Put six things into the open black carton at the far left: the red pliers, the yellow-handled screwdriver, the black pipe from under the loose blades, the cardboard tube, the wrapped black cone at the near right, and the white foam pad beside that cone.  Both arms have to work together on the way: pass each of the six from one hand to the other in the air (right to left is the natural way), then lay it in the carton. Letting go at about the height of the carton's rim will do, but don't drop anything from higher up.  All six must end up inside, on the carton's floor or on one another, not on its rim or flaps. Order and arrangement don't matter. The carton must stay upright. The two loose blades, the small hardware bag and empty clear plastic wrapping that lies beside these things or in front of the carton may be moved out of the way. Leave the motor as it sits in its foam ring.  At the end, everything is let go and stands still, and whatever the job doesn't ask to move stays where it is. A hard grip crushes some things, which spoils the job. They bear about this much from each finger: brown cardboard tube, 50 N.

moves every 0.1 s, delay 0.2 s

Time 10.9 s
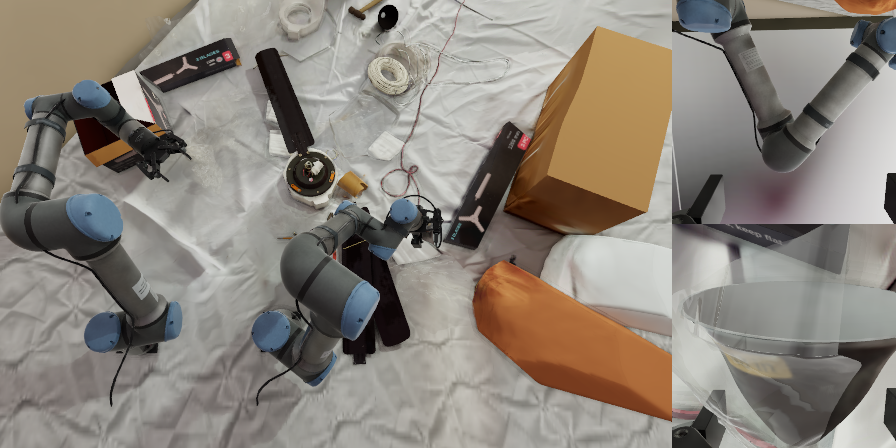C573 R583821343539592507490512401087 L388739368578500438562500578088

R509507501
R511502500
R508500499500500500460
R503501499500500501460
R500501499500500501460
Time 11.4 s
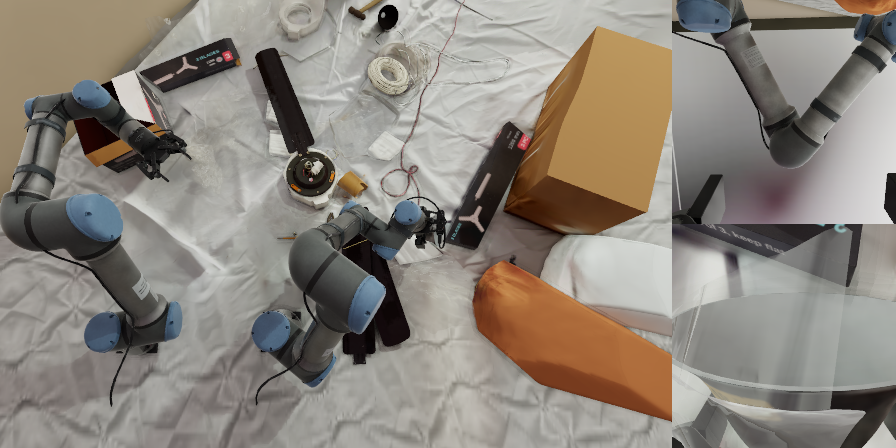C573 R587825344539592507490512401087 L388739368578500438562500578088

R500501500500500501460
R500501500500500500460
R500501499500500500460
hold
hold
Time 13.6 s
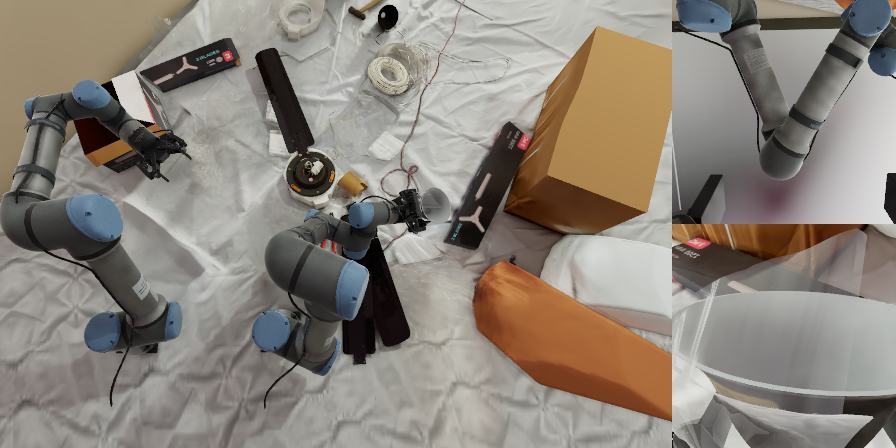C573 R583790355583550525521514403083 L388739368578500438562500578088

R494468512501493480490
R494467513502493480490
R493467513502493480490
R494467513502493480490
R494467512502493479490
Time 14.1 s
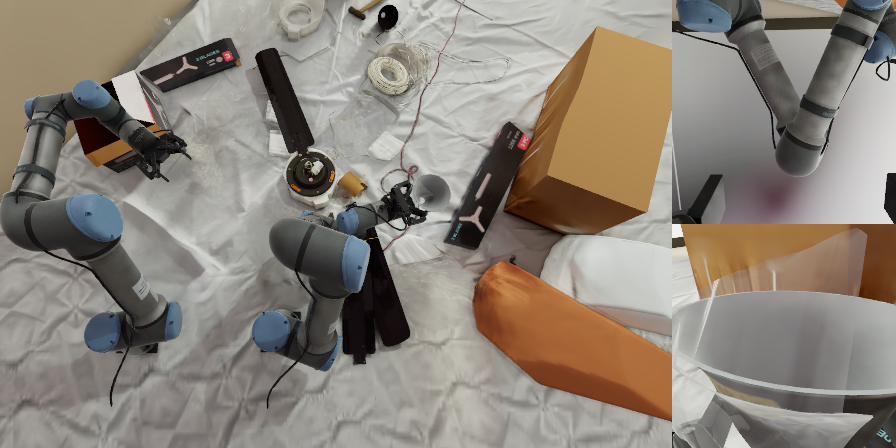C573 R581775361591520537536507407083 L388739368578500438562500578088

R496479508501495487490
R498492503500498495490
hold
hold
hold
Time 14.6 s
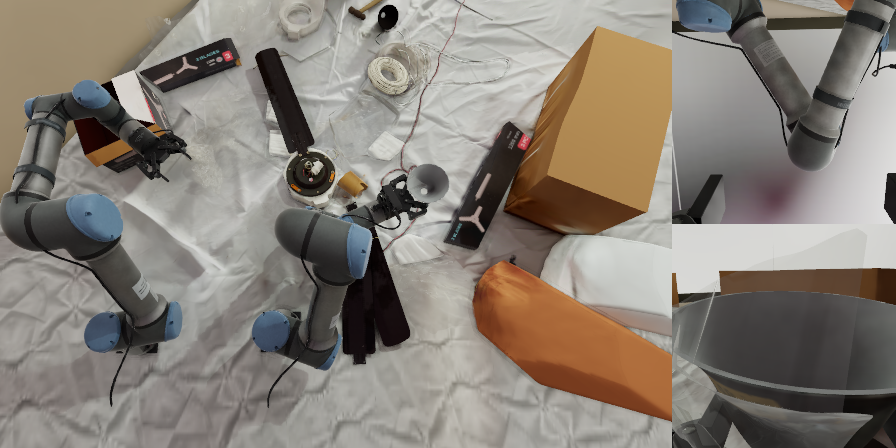C573 R579766364590501544544499410083 L388739368578500438562500578088

R495497506500498500490
R479491521500492500490
R455483543499484500490
R427475562499475500490
R400470572498467500490
R374467572498460500490
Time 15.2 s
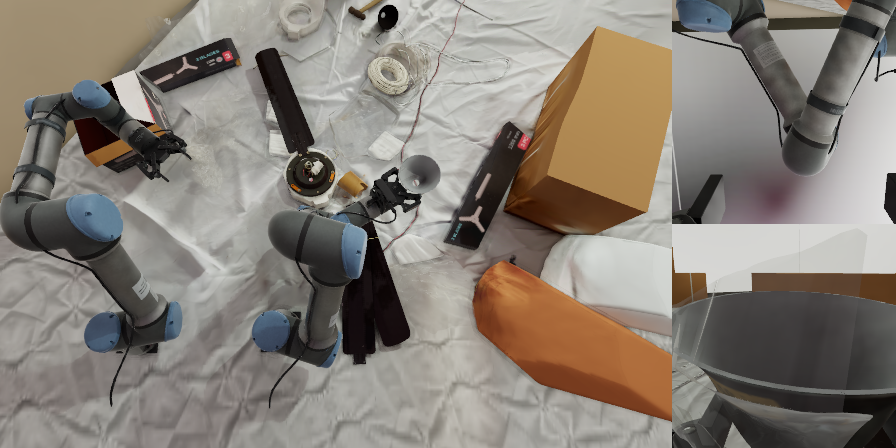C573 R569762375583501555555499417083 L388739368578500438562500578088

R350465565497455500490
R399477537498471500490
R388477525498469500490
R364477513498463500490
R380479510498467500490
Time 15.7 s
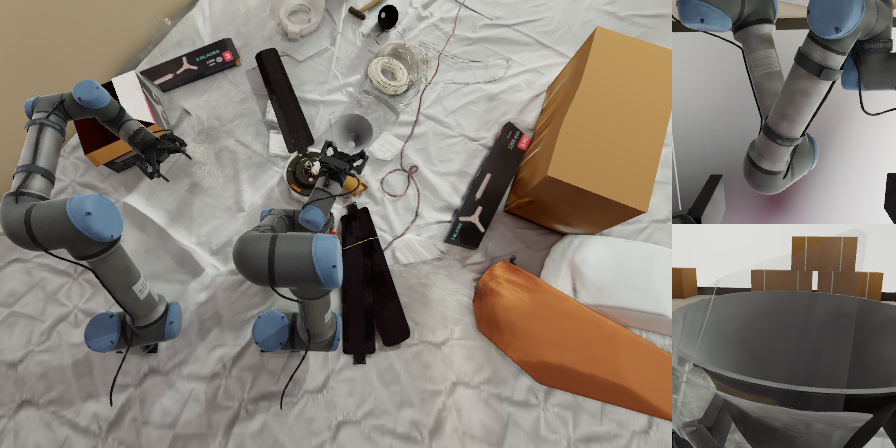C573 R516749402541504591591497460083 L388739368578500438562500578088

R382481492498467500490
R368482475498462500490
R384483476499467500490
R396487463498469500490
R394488447498466500490
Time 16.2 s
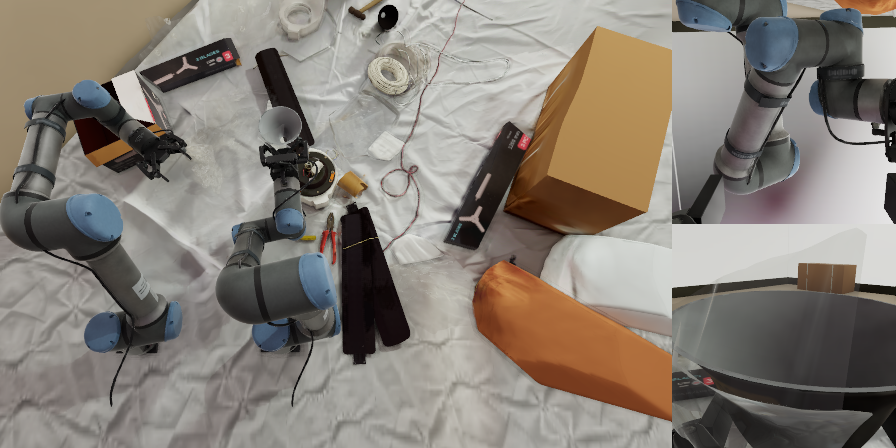C573 R456739401483507598599497517083 L388739368578500438562500578088

R409488452498471501490
R426492449499474500490
R431493442498474500490
R420492426498468500490
R446494441498477500490
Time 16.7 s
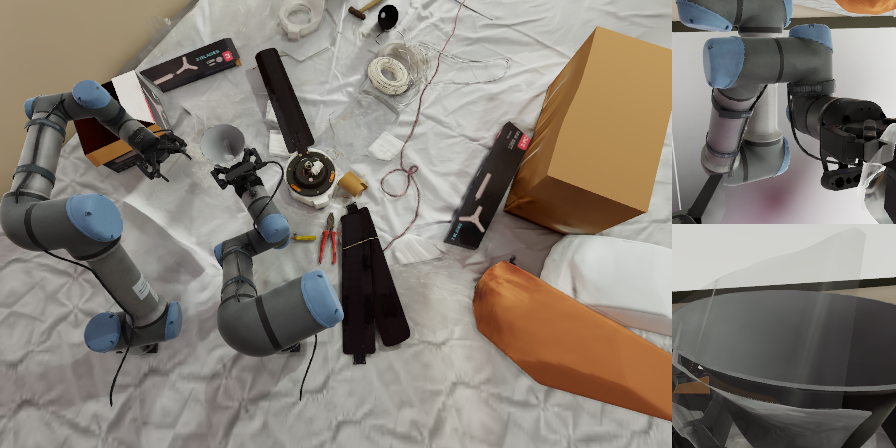C573 R416735380442510581581498558082 L388739368578500438562500578088

R469497463499486500490
R487499484500494500490
R497500496
hold
hold
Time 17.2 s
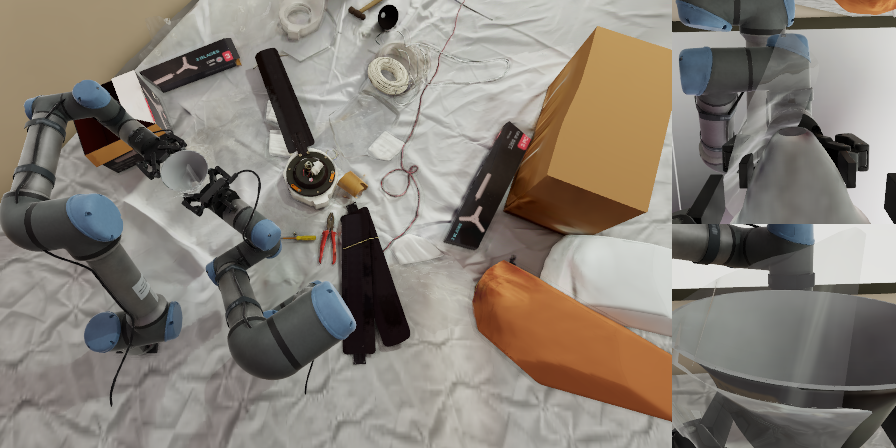C573 R396733361422511562562500579082 L388739368578500438562500578088

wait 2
L517500488
L548501463
L559500452
L537499468
L510499491
hold
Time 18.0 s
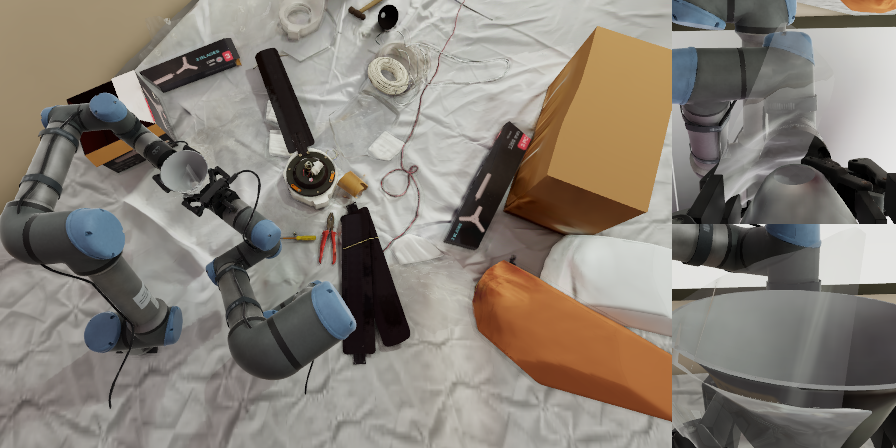C573 R396733361422511561562500579082 L402739356578500438562500578088

hold
hold
L500500500500499500460
L500500500500499500460
L500500499500500500460
L500500499500500500462
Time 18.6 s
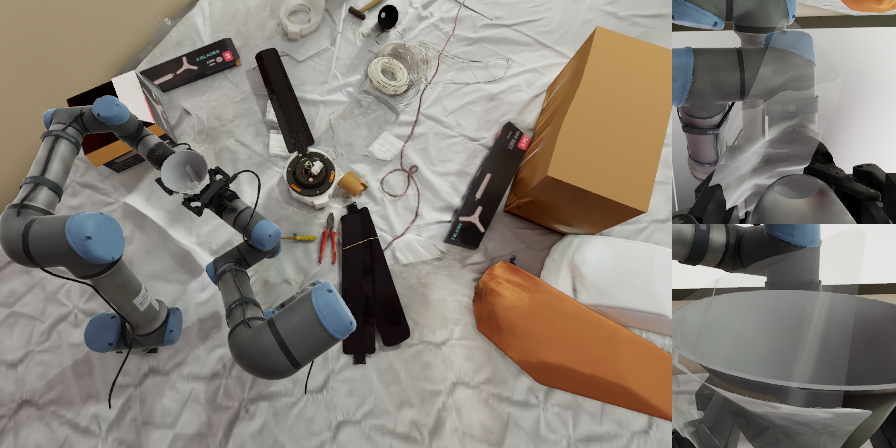C573 R396733361422511562562500579082 L403739355579500438562500579079

L500500500500500500478
L501500500500500500481
L501500500500500500481
L501500500500500500481
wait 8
R500500500500500500514
R500500499500500500507
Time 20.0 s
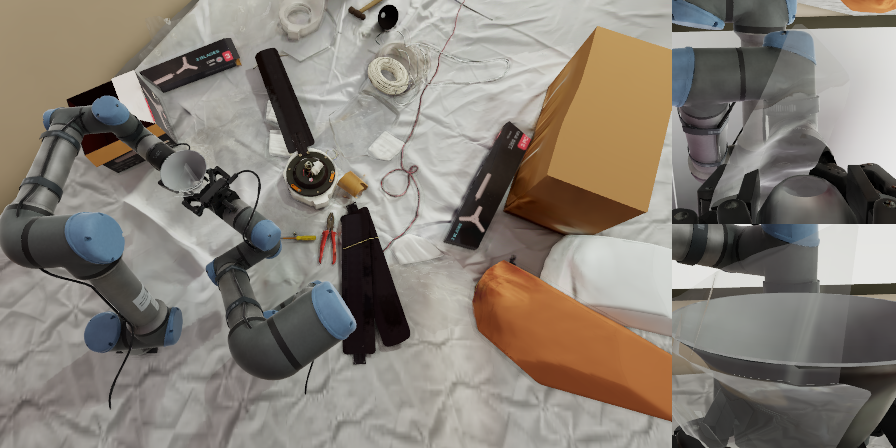C573 R396733361422511562562500578081 L403739355579500438562500579051

R505500495500500500507
R510500492
R514500490
R511500493
R519491486
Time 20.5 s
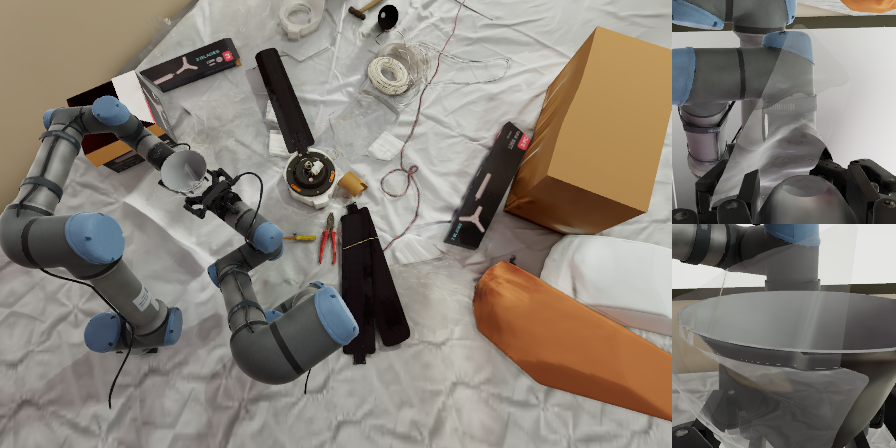C573 R399733359422511562562500579087 L403739355579500438562500579051

R528481480
R535470474
R533467475
R520477484
R509489494
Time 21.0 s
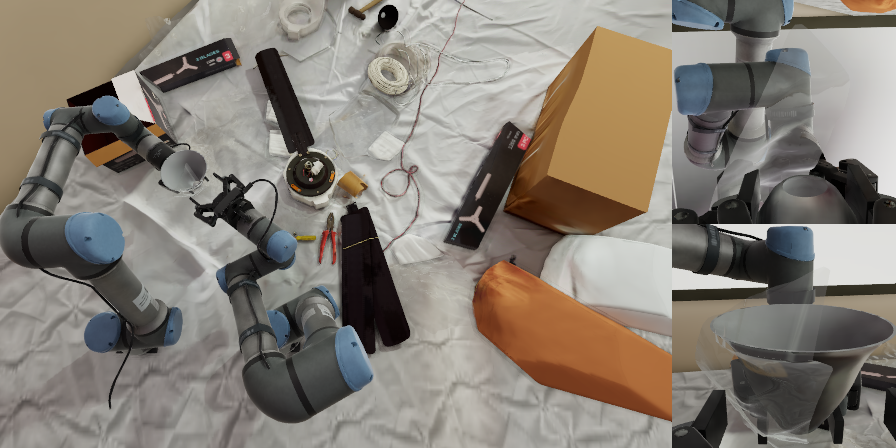C573 R409726350422511562562500579087 L403739355579500438562500579051

hold
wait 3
R503502506497501501500 L496501503501500501490
R505504511494503501500 L492501506502500502490
R507505514491504502500 L489501508503501503490
R507505514491505502500 L489501508503501503490
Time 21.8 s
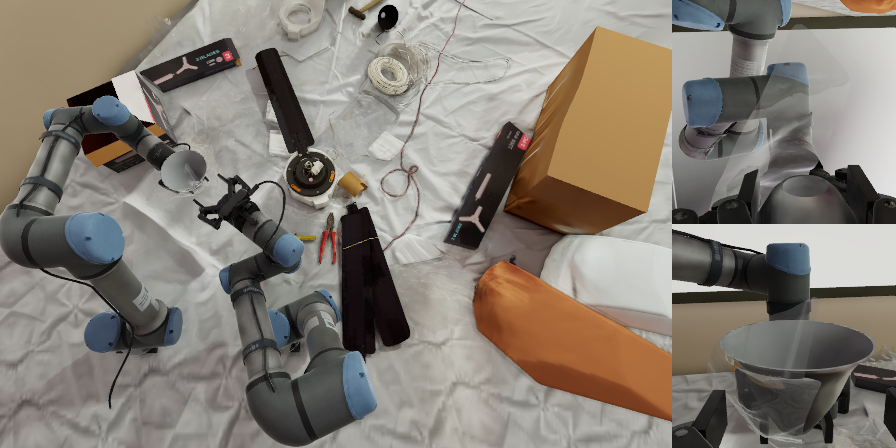C573 R414722349422512562563501578087 L403739355579501438562500579051

R505503510494503501500 L493501506503501502490
R504504509495503501500 L491501507503500502490
R504504509495503501500 L489501508504501502490
R505505511493504502500 L486501510504501503490
R504505511493504502500 L486502510504501503490
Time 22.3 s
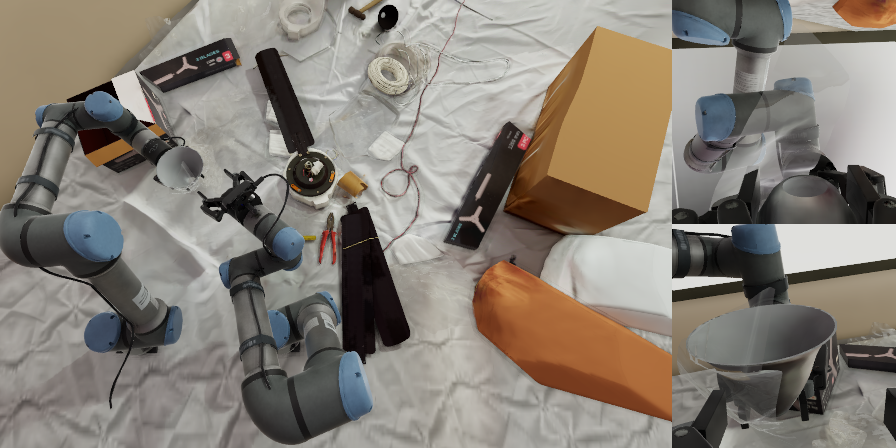C573 R416724354426517565567511574087 L399740358578506437563499578051

R504505511493504502500 L486502511504500503490
R504505510494503501500 L488501509504501503490
R504504509495503501500 L488501509504501503490
R504504508495503502500 L487501509504501503490
R504504508495503502500 L485502511504500503490
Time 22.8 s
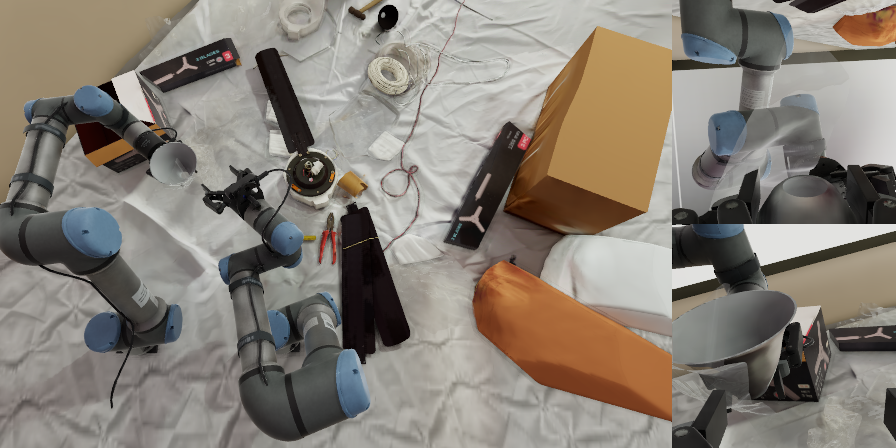C573 R418726358429522567570520568087 L393740362576514437564497577051

R504505509494503502500 L486502511504501503490
R504505509494503501500 L486502511504501503490
R504505509494503501500 L486501510504501504490
R505504508495503501500 L486501510504501504490
R503503505497502501500 L491501507503501502490
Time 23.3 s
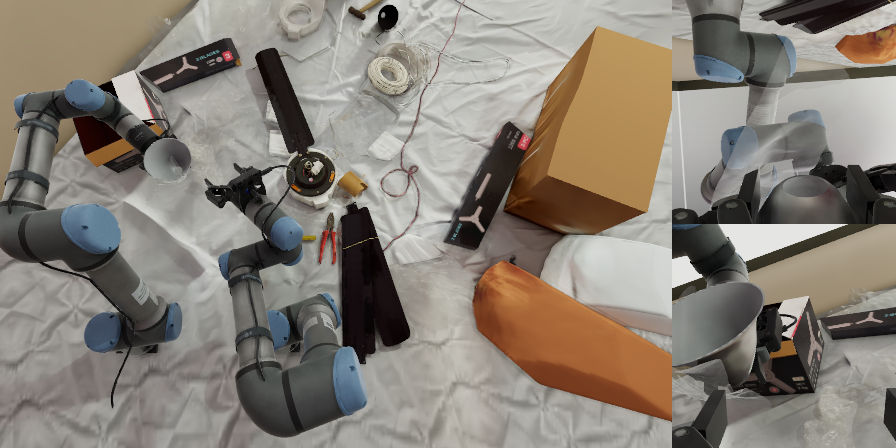C573 R420728362432526568573528563087 L387741367574521437566495575051

R503503505497502502500 L491501507503501502490
R503504506496502502500 L489501508503500502490
R505504508495503502500 L485501511504500504490
R505504508495504501500 L486502511504501503490
R505504508495504501500 L486502510505501503490
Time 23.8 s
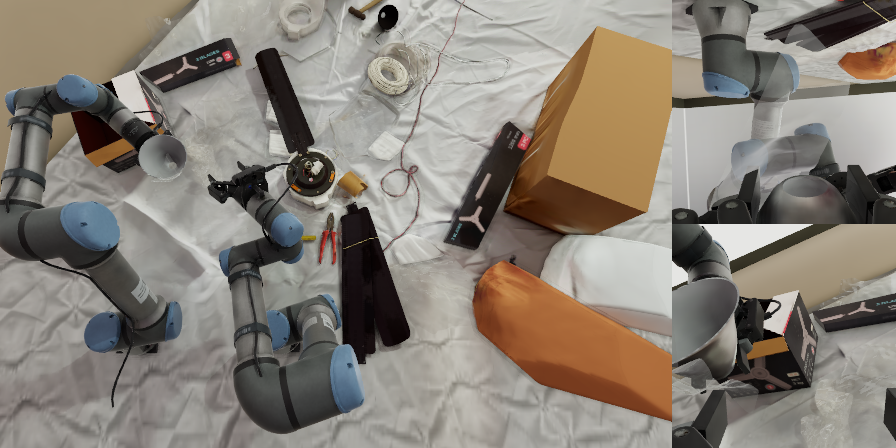C573 R421729365433528569574533558087 L382742370573527437567495574051

R505505508494503502500 L486502510505501503490
R505505508495503502500 L486501510505501504490
R503504506496502501500 L491500507503501503490
R503503505497503501500 L490501507502500502490
R503503506496503501500 L489501508503500502490
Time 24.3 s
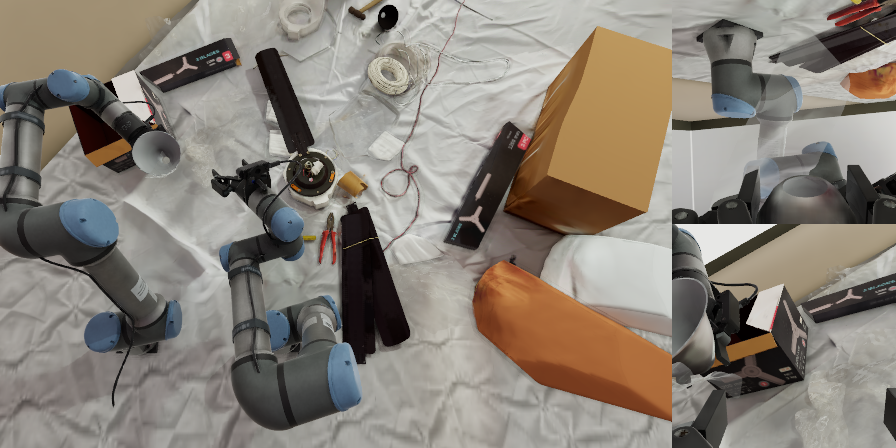C573 R424731368436532570576539551087 L377743375570536438568493573051

R505505507495503502500 L485501511504501503490
R505505508495503502500 L486502511504501504490
R506505507495503502500 L485502511504501503490
R505505507495504502500 L486502510504501503490
R506505507495504502500 L486501510505501503490
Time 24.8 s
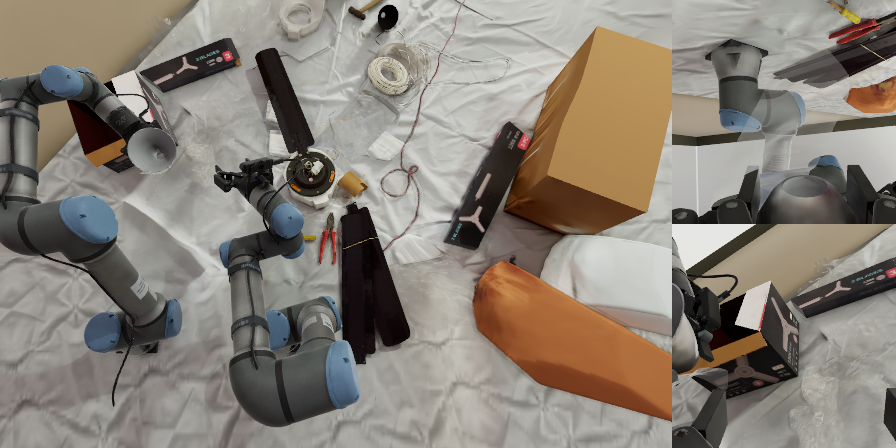C573 R426733371439535571577544545087 L372743379568541439569493572051

R503504505496502501500 L491501507503500503490
R504503505497502501500 L490501508503500502490
R504504506496503501500 L489500508503501503490
R506505507495504502500 L485501511504501503490
R506505507495504502500 L486501510504501504490
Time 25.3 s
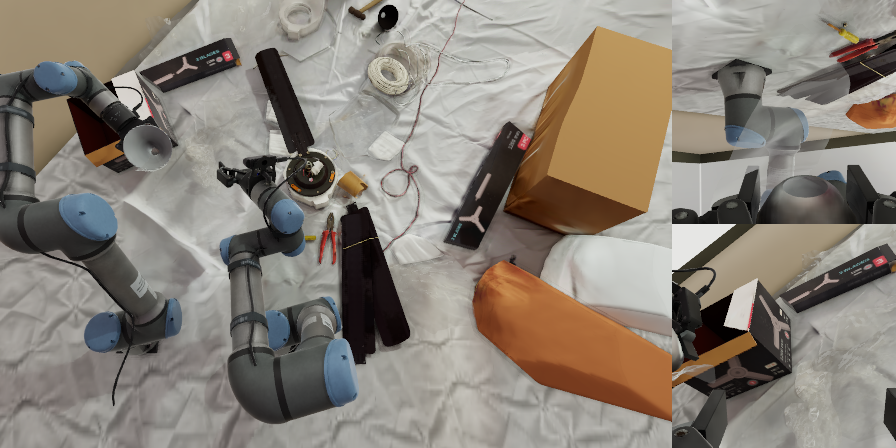C573 R428735374441538571578549539087 L367744382565547440570492570051

R506505507495504502500 L485502511504501503490
R506505507495504502500 L486502510505501503490
R506505507495503501500 L485502511505501503490
R504504504497502501500 L491501507503500502490
R503504504497502501500 L490500507503501503490
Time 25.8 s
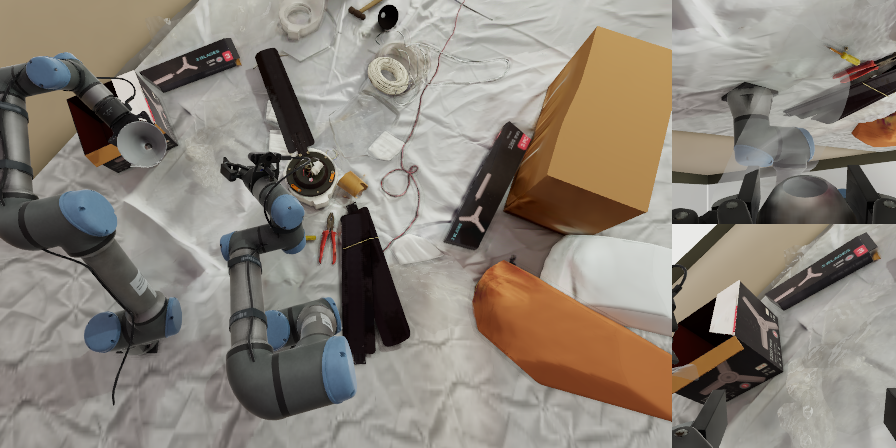C573 R430737377444542571579554530087 L361745387561554443572491569051

R504505505496503502500 L489501508503501503490
R506506507495504502500 L485501510504501504490
R507505507495504502500 L486501511504500503490
R507505506495504501500 L486501510504501503490
R507505506495504501500 L486502511504501503490
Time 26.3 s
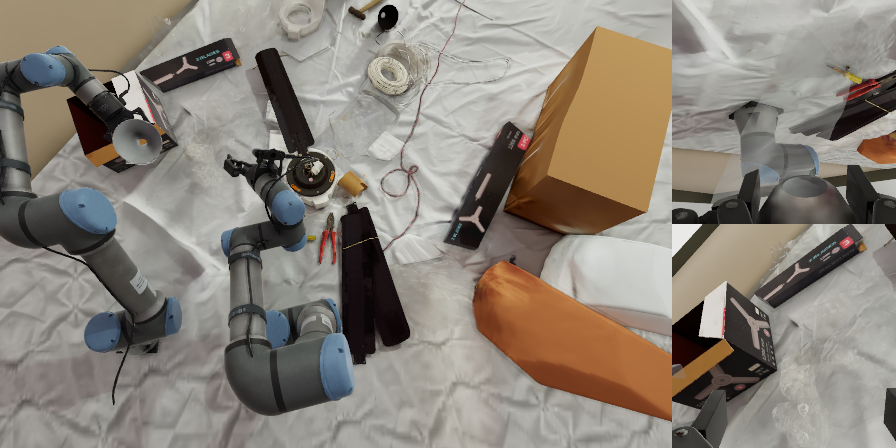C573 R432739379446545571579557523087 L356745391558560445574490567051

R506505506496504502500 L485502510504501503490
R504504504497503502500 L490501507503500502490
R504504504497503501500 L490500507503501502490
R505504505496503501500 L489501508504501503490
R507505506496504502500 L485501511505501504490
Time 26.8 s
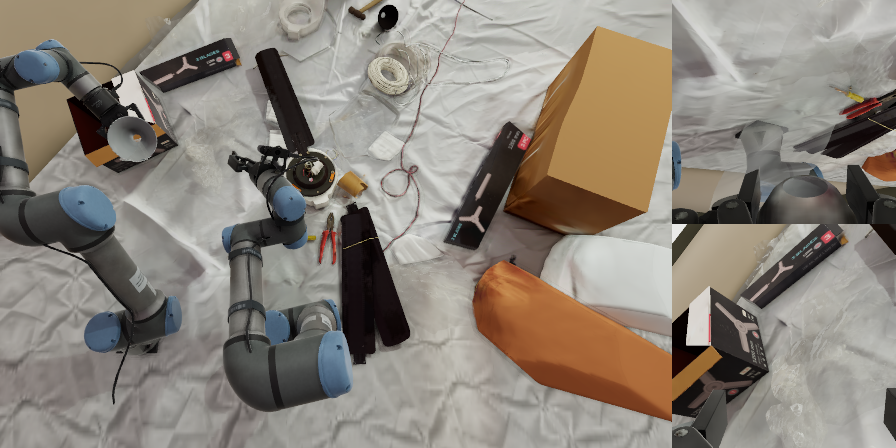C573 R435741382449549571578560515087 L351746395555565447575490566051

R507506506496504502500 L485502511504500504490
R507506505496504502500 L485500511504501503490
R507505506495504502500 L486502510504501503490
R507505506495504502500 L486501510505501503490
R504503504497503501500 L490501507503500502490
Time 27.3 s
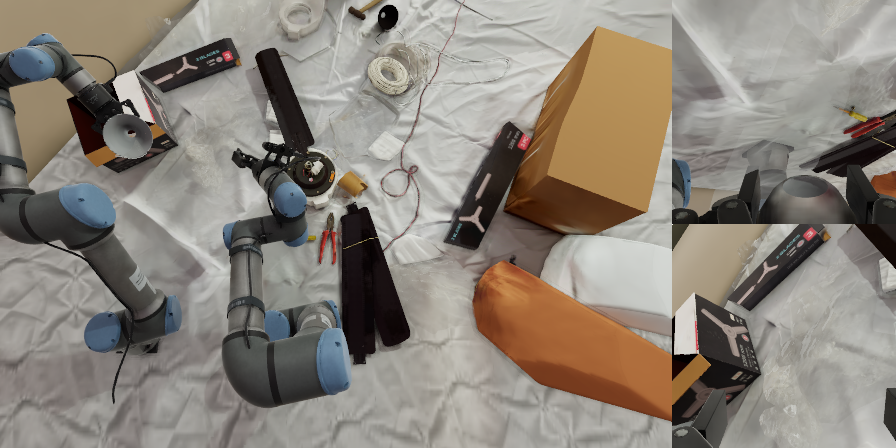C573 R438743384452552571577563506087 L345747399551571451576490564051

R504504503497503501500 L490500507503500502490
R505505504496503501500 L489501508503501503490
R507506505495504502500 L485501511504501504490
R507506505496504502500 L485501511504501504490
R507506505496505502500 L485501511504501503490
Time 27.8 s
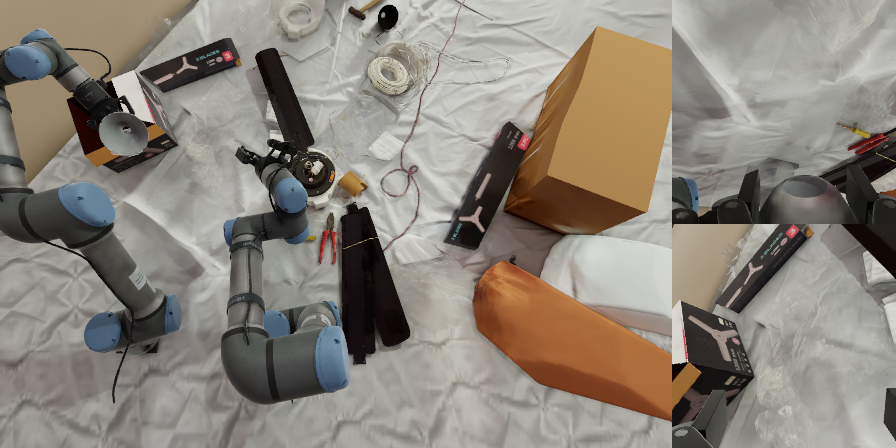C573 R440745386454555570576565499087 L340748403547575454578489562051

R507506505496504502500 L486501510504501503490
R508505505495504502500 L485501510504501503490
R505504503497503501500 L490501507503500502490
R505504503497503501500 L490501507503500502490
R505505504497503501500 L489501508504501503490
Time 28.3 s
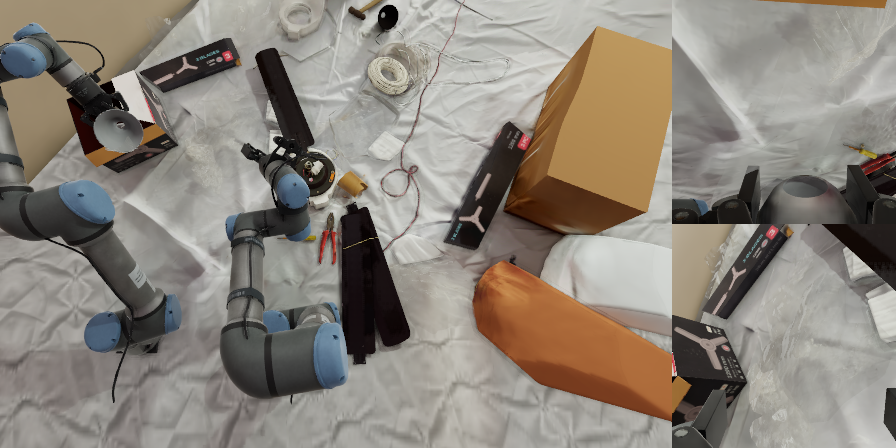C573 R443748388457558569574567489087 L334748407543580458579490560051

R507506505496504502500 L485501510504501504490
R507506504496505502500 L485501511504501504490
R508506504495505502500 L485501511504501503490
R508505504495504502500 L485501511505501503490
R507505505495504502500 L485501510505501503490
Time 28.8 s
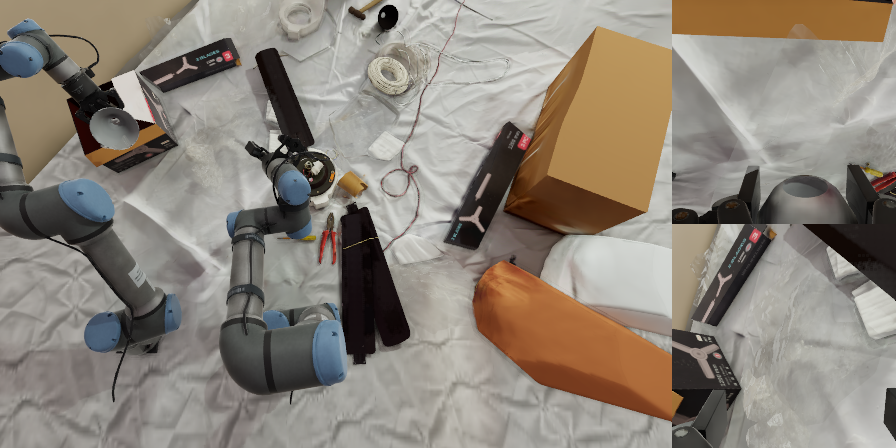C573 R446750390460561569571568482087 L329749411538584462580490559051

R505504503497503501500 L490501507503500502490
R505504503497503501500 L490500506502501502490
R506505503497504501500 L489500508503501503490
R508506504496505502500 L485501510504501504490
R508506503496505501500 L485501511505500504490
